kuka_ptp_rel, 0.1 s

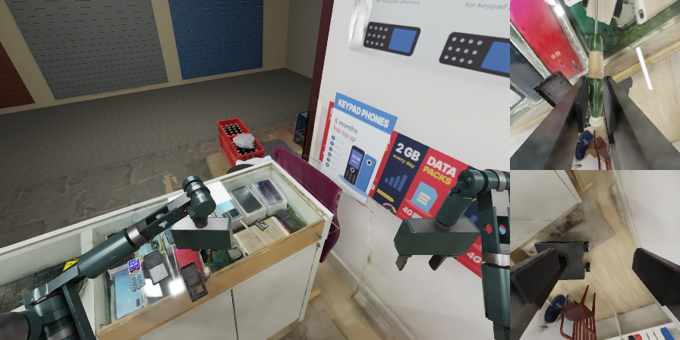R joints -71 72 101 -112 16 134 -5, 469 -430 102, -2 -2 -100, -1 -100 2, 80. L joints -124 -93 145 -87 -27 107 -59, 522 139 48, 0 -1 -100, -2 -100 1, 14. Torso joints 216. Base. Camera 103 -2 694, 80 1 -60, 0 -100 0

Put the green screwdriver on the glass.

L: PTP_REL {A1 -1.01, A2 1.85, A3 -1.70, A4 1.38, A5 -1.02, A6 -1.07, A7 2.89}
L: GRIP(7.9)
